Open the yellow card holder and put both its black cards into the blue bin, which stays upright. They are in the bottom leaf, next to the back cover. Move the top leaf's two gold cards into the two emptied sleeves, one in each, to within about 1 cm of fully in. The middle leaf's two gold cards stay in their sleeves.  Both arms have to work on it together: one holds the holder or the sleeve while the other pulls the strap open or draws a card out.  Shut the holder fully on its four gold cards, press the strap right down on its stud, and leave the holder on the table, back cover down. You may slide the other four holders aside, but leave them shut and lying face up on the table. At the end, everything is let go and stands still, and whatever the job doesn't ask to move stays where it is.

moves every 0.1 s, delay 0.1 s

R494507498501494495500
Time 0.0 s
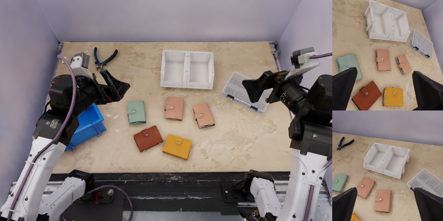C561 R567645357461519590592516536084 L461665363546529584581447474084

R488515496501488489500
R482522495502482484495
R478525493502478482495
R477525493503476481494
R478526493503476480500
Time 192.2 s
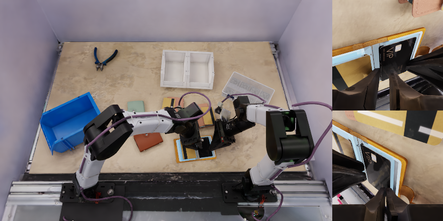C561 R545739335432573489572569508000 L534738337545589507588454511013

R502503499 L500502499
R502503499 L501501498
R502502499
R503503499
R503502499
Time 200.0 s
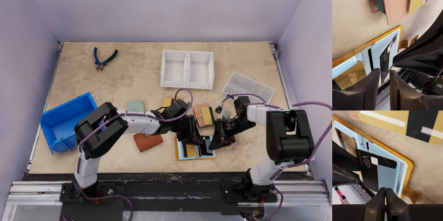C561 R544739335430571490571570507000 L536734340572569505569428504014

R504505499500499496500 L501498498
R504505499500499496500 L501498498
R504505499500499496500 L501499498
R504505499500499496500 L501499498
R504505499500499496500 L501500498
R503505498500498496500 L501500498
R503505499500498496500 L500500498500501495500
R504505499500499496500 L500499498500501491500
R504505499500499496500 L501498498500501488500
R503505499500498496500 L501498498499501486500
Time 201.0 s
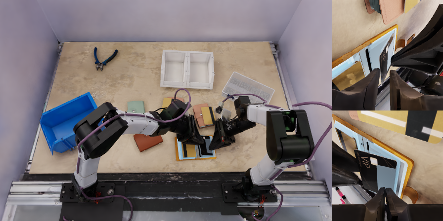C561 R544738335430571490570571507000 L537734340576565506565424503014

R504505499500498496500 L501498497499501486500
R504505499500498496500 L502499497499501485500
R503505499500498496500 L502500497498501489500
R503506498501498496500 L501503497497501494500
R504506499501498495500 L501506497497502497500
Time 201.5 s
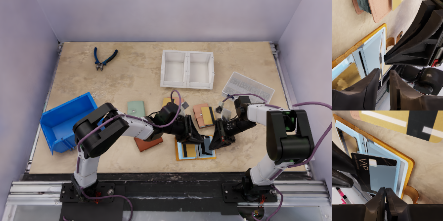C561 R544738335430570490570571507000 L537731341586551508551414501014

R504507499501498495500 L501509496497501500500
R504507499501498495500 L500511496497501501500
R505507499501498495500 L500512496496501501500
R505507498501498495500 L500512496496501501500
R505507499501498495500 L500512496497501502500
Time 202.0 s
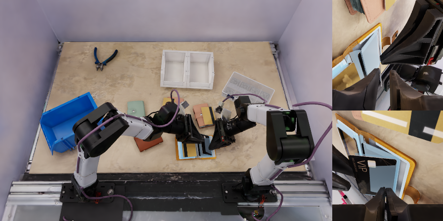C561 R544738335429570490570571507000 L537730341587549507549413500015

R505507498501498495500 L499512496497500502500
R505507499501498495500 L499512496497500502500
R505507499501498495500 L499512496497500502500
R505507499501498494500 L499512496497500502500
R505507499501498494500 L499512496497501503500
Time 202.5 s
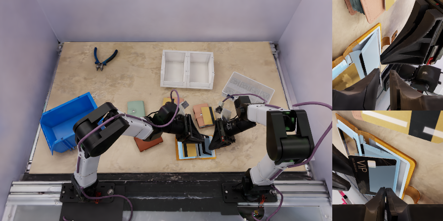C561 R544738335429570490570571507000 L537730341587548507548412501015

R505507498501498494500 L499512496498501503500
R505507498501498494500 L499512496498501503500
R505507499501498494500 L499512496498500503500
R505507499501498494500 L498511497497500503500
R505507499501498494500 L497510497497500504500
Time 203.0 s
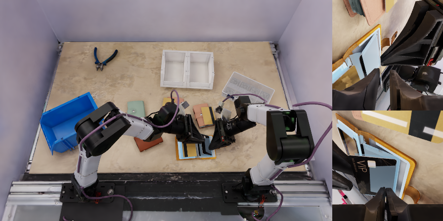C561 R544738335429570490570571507000 L538731341588547507547412501015

R505507498501498494500 L496509498498500504500
R505507499501498495500 L496508497498500504500
R504507499501498495500 L496507497498500504500
R504507498501498495500 L496507497498500504500
R504507498501498495500 L496507498498500503500
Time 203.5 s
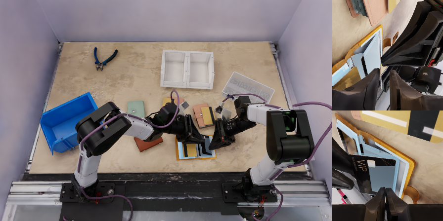C561 R544738335430570490570571507000 L538731341588548506547412502015

R504507498500498495500 L497505499
R504506498500499495500 L498503499
R504506498500499495500 L499502499
R504506498500499495500
R504506498500499495500
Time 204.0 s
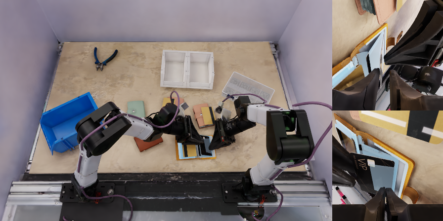C561 R544738335430571490570571507000 L537733341587549506549413503015

R504506498500499495500
R504506498500499495500 L499502500500500500494
R504506498500499495500 L498503500500500500494
R504506498500499495500 L497504500501500500487
R504506498500499495500 L496504500501500500491
R504505498500499495500 L497503499
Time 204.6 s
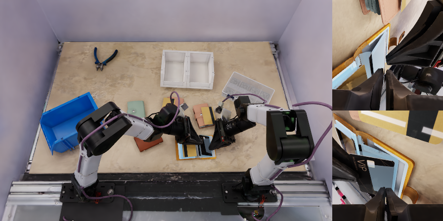C561 R544738335430571490570571507000 L537733340586550505550414504002

R504505498500499496500 L497502499
R504505498500499496500 L498502498
R504505498500499496500 L498502498
R504505498500499496500 L498502498
R504505498500499496500 L498502499
R504505498500499496500 L498502499
R504505498500499496500 L498502499
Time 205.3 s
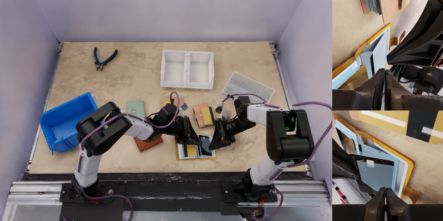C561 R544738335430571490570571507000 L536734340586550505550413503000

R504505498500499496500 L499502499
R504505498500499496500 L499501499
R504505498500499496500
R504505498500499496500
R504505498500499496500 L499502500
R504505498500499496500
R504505498500499496500
R504505498500499496500
R504505498500499496500
R504505498500499496500
R504505498500499496500
R504505498500499496500
R504505498500499496500
R504505498500499496500
R504505498500499496500
R504505498500499496500
R504505498500499496500
R504505498500499496500
R504505498500499496500 L497500499
R504505498500499496500 L494498499
R504505498500499496500 L491497499
R504505498500499496500 L489495499
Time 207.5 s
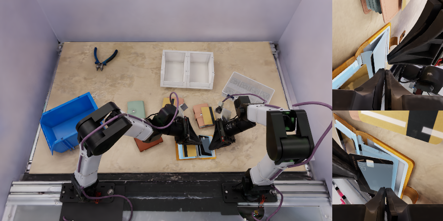C561 R544738335430571490570571507000 L536734340587549506549413502000

R504505498500499496500 L490496498
R504505498500499496500 L491496499
R504505498500499496500 L494496499
R503505498500499496500 L494496500
R503505498500499496500 L494496500
R503505498500499496500 L494496500
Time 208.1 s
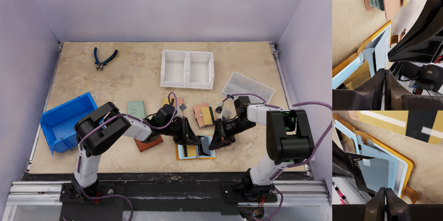C561 R544738335430571490570571507000 L535734340587549506549413503000

R504505498500499496500 L495497500
R504505498500499496500 L497497500
R503505498500499496500
R503505498500499496500
R503505498500499496500
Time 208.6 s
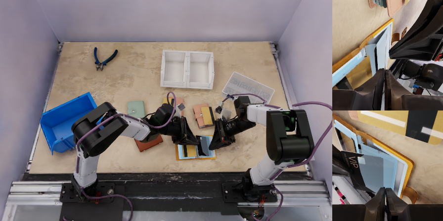C561 R544739335430571490571570508000 L533733340586550505550414503000

R503505498500499496500 L501498500
R504504498500499496500
R504504498500499496500
R504504498500499496500
R503504498500499496500
R504505498500499496500
R504505498500499496500
R504505498500499496500
R503504498500499496500
R503504498500499496500
R504505498500499496500
R504505498500499496500
R503504498500499496500
R504504498500499496500
R504505498500499496500 L491493500
R504505498500499496500 L480487499
R503504498500499496500 L471476499
R503504498500499496500 L470466499
R503504498500499496500 L481471499501503498500
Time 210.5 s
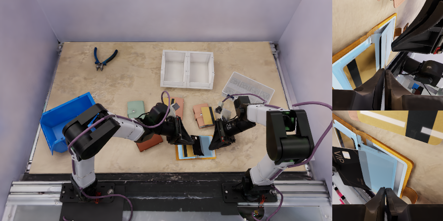C561 R545739335430571490571570508000 L527730340585552507551414505000

R503504498500499496500 L481469499500502499500
R503504498499499497500 L475477498498501504500
R503503498499499497500 L471483498496499507500
R503499498499499497500 L464483500496497509500
R503495498499499497500 L461487500495496511500
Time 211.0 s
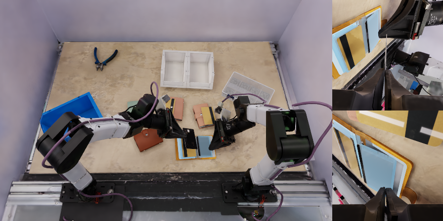C561 R545739335431572490571570508000 L518716341586550510550414505000

R503492498499499497500 L459491501493496512500
R504490499499503497500 L457491502493495513500
R505488501500506497500 L458488503493495513500
R505486501500509497500 L460484504494495512500
R502487500499508499500 L460480505495495512500
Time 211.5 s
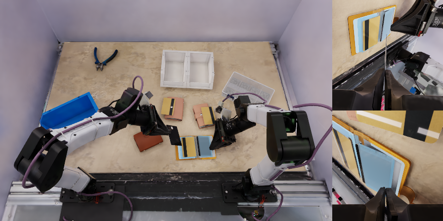C561 R545739336433574491573568509000 L502711342578561513559421516000

R500488499498507500500 L458481505495495512500
R499490499497505501500 L459483504494495512500
R499491499497504502500 L457484504494495513500
R498490499497504502500 L457484503494495513500
R498490499497504502500 L457484502494495513500
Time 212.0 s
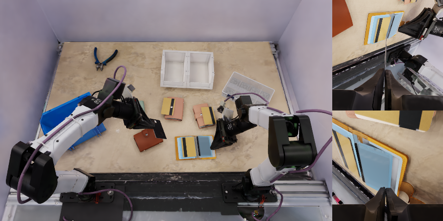C561 R546738336434575494575566507000 L487703345570570517565429526000

R498490499498503502500 L456483502494495513500
R498491499499502502500 L455482501494495514500
R498494499 L456483501494495513500
R498496499 L455485500494495514500
R497497500 L453489500492495514500
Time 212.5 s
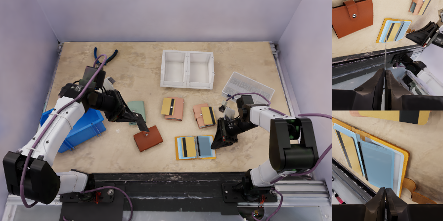C561 R546736336434575495575566504000 L471695348559578520569438537000

R498498501 L455491500492496514500
R498499502 L453494501491496513500
R499499502 L452498501491497513500
R500500502 L450498501491496513500
L449500502492497512500
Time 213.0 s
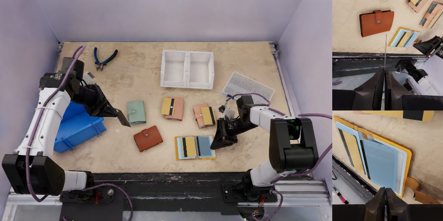C561 R546736335433574494574567503000 L454691350546586521572449547000

L450501502492497512500
L449503502492497512500
L463503500493499509500
L463503501493499509500
L460503501492498509500
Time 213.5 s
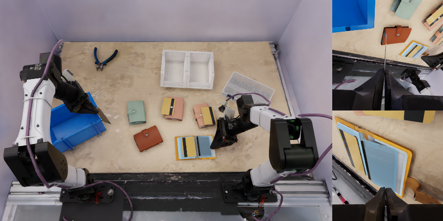C561 R546735335433574495574567503000 L437691353535592520573460556000

L452502504492497510500
L461502503493498509500
L462503502493498509500
L461502502493498509500
L452502504492496510500
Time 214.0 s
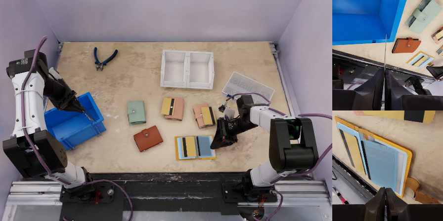C561 R546735335433574495574567503000 L424692355525595518572469562000

L461503503493497508500
L463511501492498508500
L464518500493498508500
L469517501493498507500
L476528501494499505500
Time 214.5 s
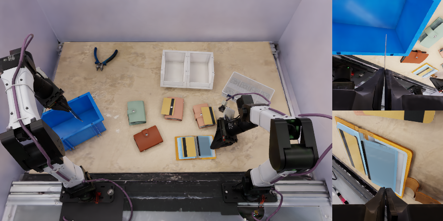C561 R546736335433574495574567503000 L410694356516598515570478568000

L485539502496501503500
L490540500496502502500
L491543500497501502500
L490540503499501503500
L491540503
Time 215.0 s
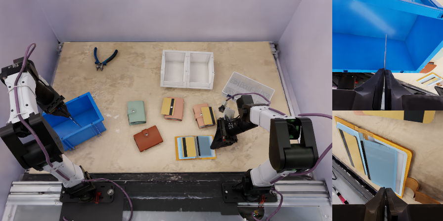C561 R546736335433574495574567503000 L407706356514598511570482569000

L492529503
L492524504
L492522502
L494524499
L495522498497501501500
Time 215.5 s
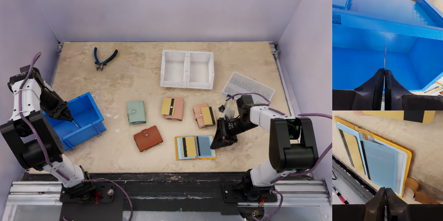C561 R546736335433574495574567503000 L407716357513598513570482569000

L495519499497501501500
L495518499497501501500
L495518498496501501500
L496519496495501500500
L496519496495501500500
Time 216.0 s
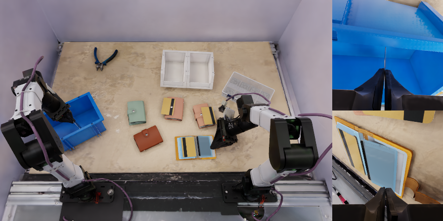C561 R546736335433574495574567503000 L406720358512598515570481569000

L496516496495501500500
L496513495495501500520
L496510496495501500520
L497509495495501500517
L497509494495501500500
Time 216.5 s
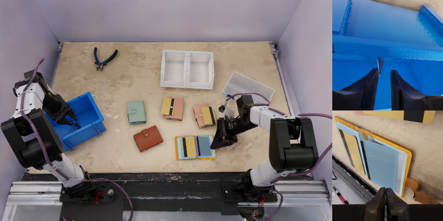C561 R546736335433574495574567503000 L406722358512598515570481569018

L497509494495501500500
L497508494495501500500
L498506495496501500500
L500502496
L501499498
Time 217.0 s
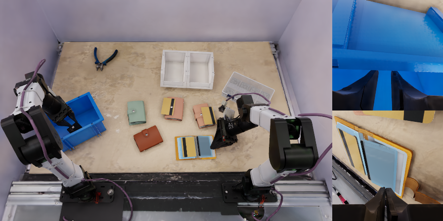C561 R546736335433574495574567503000 L405725357512599511571484569019

L501499499
hold
hold
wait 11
L500475501
L500452501
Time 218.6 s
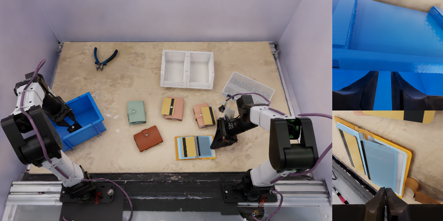C561 R546736335433574495574567503000 L405725357512599510571484569019

L505436504
L511432504
L527449501500505496500
L541464502500511492500
L539479502500510491500
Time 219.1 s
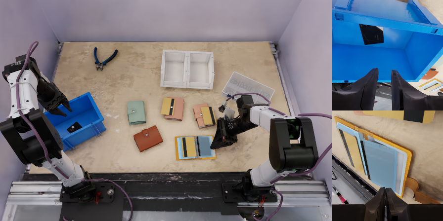C561 R546736335433574495574567503000 L407706360512599512573483566019

L541488507501511490500
L541493512502511490500
L545497517503513490500
L549499520504514489500
L549499521505514489500
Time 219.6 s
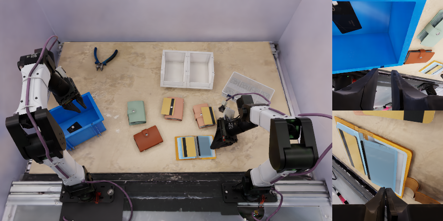C561 R546736335433574495574567503000 L422704363523597508581476553019

L548499523506513489500
L548498525506514489500
L548498527507514489500
L548498527506514488500
L549498526507514488500
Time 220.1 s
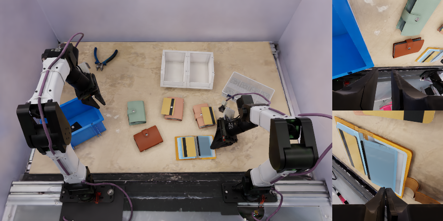C561 R546736335433574495574567503000 L439705368534594504587467537019

L550498525507514488500
L550498524507515488500
L550497524507515487500
L550497525507516487500
L550497524506516487500
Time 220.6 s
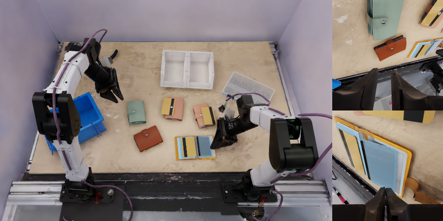C561 R546736335433574495574567503000 L456707375544590500588457520019

L551497523506516487500
L552497521505516486500
L551497518505516486500
L550500516504517486500
L550503514504517486500
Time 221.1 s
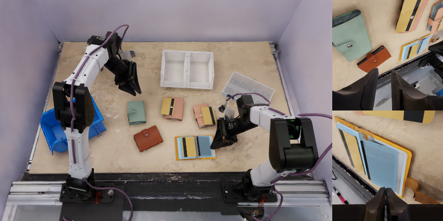C561 R546736335433574495574567503000 L474709385554584495584446501019

L544503510503516487500
L536514505502511489500
L528522500501507491500
L523526500501503492500
L520529500501502493500
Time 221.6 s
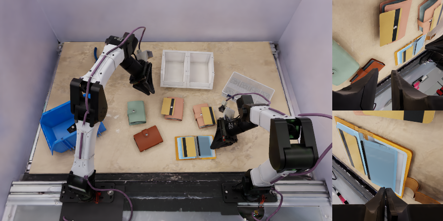C561 R546736335433574495574567503000 L486715387559580488579440489019

L518525502502501493500
L517520503502501493500
L515517503501500494500
L514513503500500494500
L512513500499500495500
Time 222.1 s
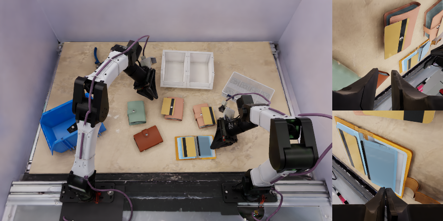C561 R546736335433574495574567503000 L489724387561579489577438486019

L512513498498500495500
L511512497498500495500
L511512497498500495500
L511511498498500495500
L510508497498500496500
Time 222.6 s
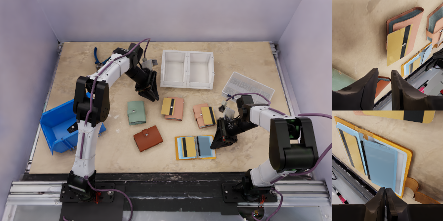C561 R546736335433574495574567503000 L491728388562578489577437486019

L510505497498500496500
L509503496498500496500
L508502497498500496500
L508502496497499496500
L508502497497499496500
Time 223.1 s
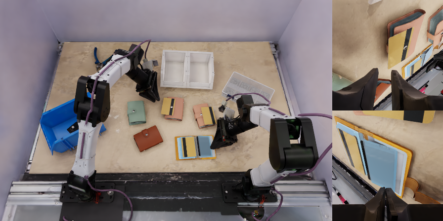C561 R546736335433574495574567503000 L491729388562578489576437485019

L507502497498500497500
L505500498
L503500499
hold
hold
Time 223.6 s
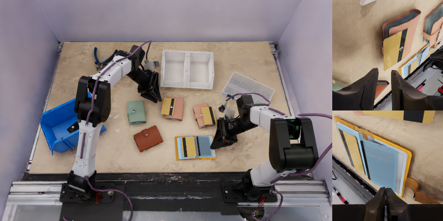C561 R546736335433574495574567503000 L493729387565575488574434487019

hold
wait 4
L501505499499498499500
L504508498499496498500
L505510498499495497500
L506503502501496497500
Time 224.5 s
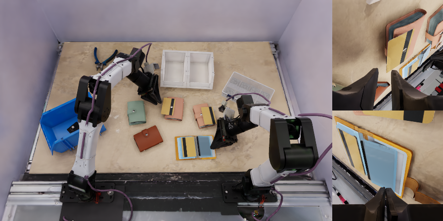C561 R546736335433574495574567503000 L493733386565575487575434490019

L508495506504497496505
L509492507505497495505
L509495504504497495500
L509494503504496496500
L509489505505497496500
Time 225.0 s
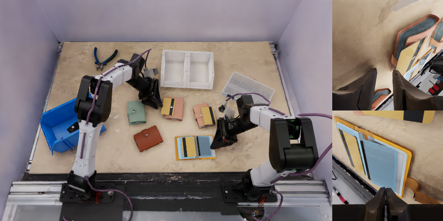C561 R546736335433574495574567503000 L494738384566574488574433495023

L508485507506498496500
L506485507506499498500
L505485506506500498500
L504485506506500499500
L503485505506500499500
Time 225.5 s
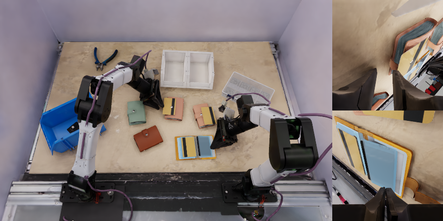C561 R546736335433574495574567503000 L496739385569572489572431497023

L502486505505500499500
L501487504504500499500
L500492504503500500500
L500498502
L499501502
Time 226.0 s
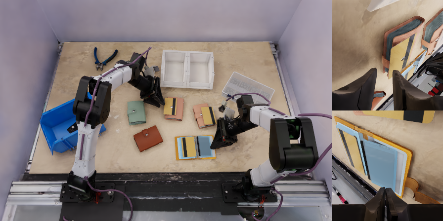C561 R546736335433574495574567503000 L497735386570571492571430494023

L499502501
L499502501
L499502501
hold
L504501503500498501500
L508501505500496501500
